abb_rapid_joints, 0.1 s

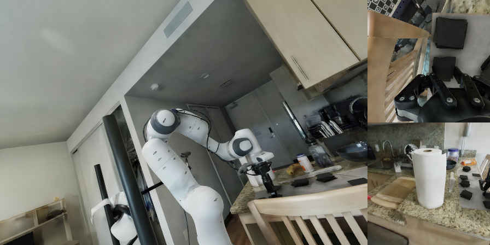R joints -2 -21 7 -155 2 133 52, 379 29 24, -3 -2 -100, 77 64 -3, 43. Camera -203 -599 346, 41 89 22, 87 -31 -38
MoveAbsJ [-2.2,-21.1,7.1,-155.3,2.4,133.1,51.6], vmax, fine, tool0;
g_MoveTo 43.1;

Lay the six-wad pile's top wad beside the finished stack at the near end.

MoveAbsJ [-1.4,-20.8,6.4,-156.9,3.7,136.5,49.2], vmax, fine, tool0;
g_MoveTo 32.6;
